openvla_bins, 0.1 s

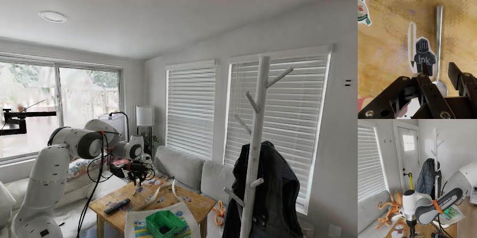R -280 446 1208, -2 99 17, -99 -4 12, 34. Camera 668, 3 -99 -15

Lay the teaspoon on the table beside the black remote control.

128 128 128 128 128 128 99
